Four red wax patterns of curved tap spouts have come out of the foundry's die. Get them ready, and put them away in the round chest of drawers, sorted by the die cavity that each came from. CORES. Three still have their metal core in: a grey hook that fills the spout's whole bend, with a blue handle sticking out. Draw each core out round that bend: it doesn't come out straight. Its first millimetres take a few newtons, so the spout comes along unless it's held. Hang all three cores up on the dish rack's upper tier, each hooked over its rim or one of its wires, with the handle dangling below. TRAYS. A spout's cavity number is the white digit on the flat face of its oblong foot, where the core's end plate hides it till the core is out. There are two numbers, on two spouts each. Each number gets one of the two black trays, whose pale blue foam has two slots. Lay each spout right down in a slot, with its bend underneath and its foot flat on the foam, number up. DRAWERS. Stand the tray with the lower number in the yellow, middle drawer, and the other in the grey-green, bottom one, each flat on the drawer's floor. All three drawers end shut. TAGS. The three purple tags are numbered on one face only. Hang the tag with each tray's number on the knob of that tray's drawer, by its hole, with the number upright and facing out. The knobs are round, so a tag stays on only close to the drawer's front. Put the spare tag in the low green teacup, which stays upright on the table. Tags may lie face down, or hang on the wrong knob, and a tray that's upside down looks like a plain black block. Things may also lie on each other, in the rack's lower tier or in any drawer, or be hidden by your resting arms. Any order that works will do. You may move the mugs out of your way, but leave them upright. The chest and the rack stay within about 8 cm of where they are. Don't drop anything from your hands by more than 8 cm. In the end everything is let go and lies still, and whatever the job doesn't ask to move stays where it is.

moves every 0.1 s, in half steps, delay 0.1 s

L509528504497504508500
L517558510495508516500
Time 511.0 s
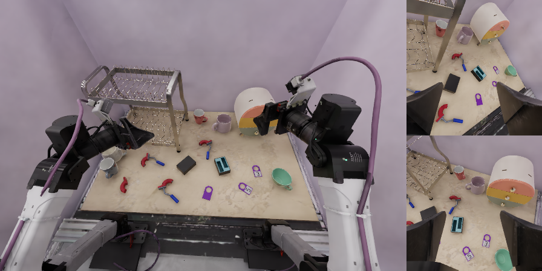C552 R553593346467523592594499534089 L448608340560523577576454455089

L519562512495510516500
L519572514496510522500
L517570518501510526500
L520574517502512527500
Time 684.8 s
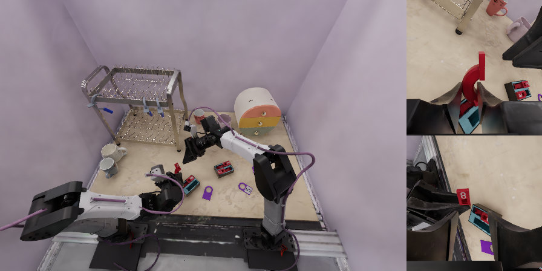C552 R477666346415553492533564570049 L467677334501526597585449513024

R492484491504494508500
R496488495504498505500
R500490497
R500492500
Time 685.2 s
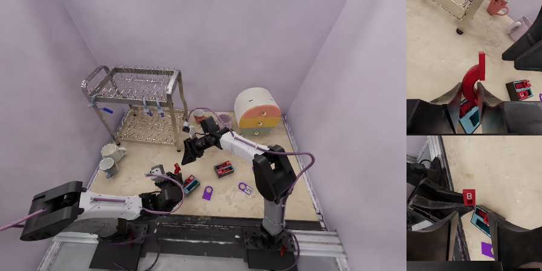C552 R476665344414549489528564572049 L467678334501526597586450513024

R500494503
hold
hold
hold
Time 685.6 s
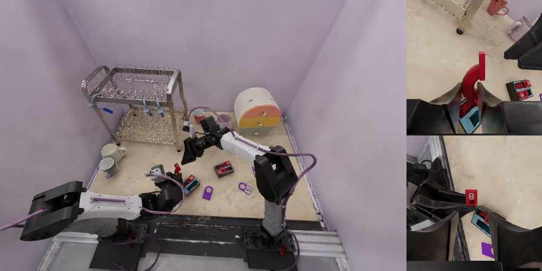C552 R476664344413549490527563572049 L467678334501526597586450513024

R489508502502508501500
R477512500505516504500
R468516499506516505500
R465514506508518503500
R466508519508514503500
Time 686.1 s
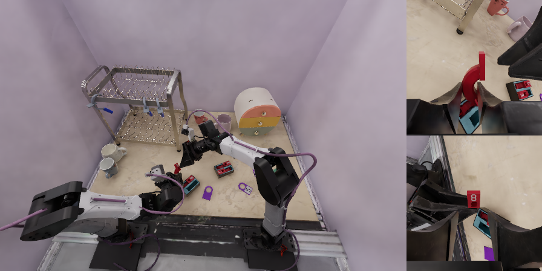C552 R473667341412547491527564572049 L467678334501526597586450513024

R472508524507514500500
R482510521506512499500
R484518518502510497500
R485524516501508496500
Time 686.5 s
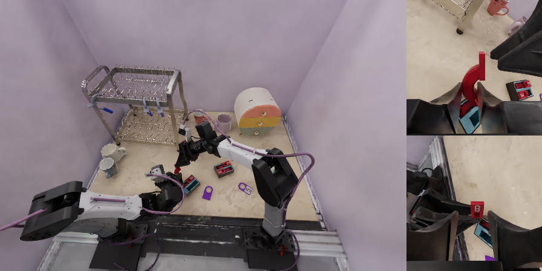C552 R469665342411545495527562573049 L467678334501526597586450513024

R484528515499508494500
R484532511499504494500
R485534506499502494500
R490534510499502494500
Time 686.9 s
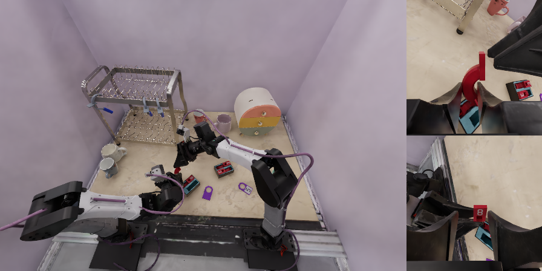C552 R467665341411545495527562574049 L467678334501526597586450513024

R493532512499504494500
R495530516499504494500
R495530516499504494500
R495530516499504494500
R495530516499504494500
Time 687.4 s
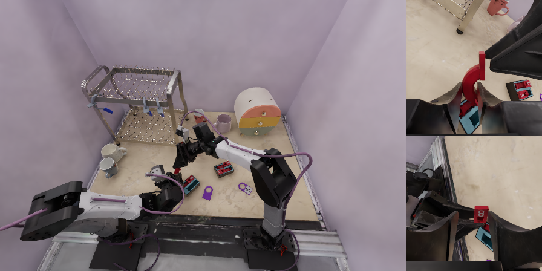C552 R466666340411545494526562574049 L467678334501526596586450513024

R496524515499504494500
R498510513
R497496510
R497490508
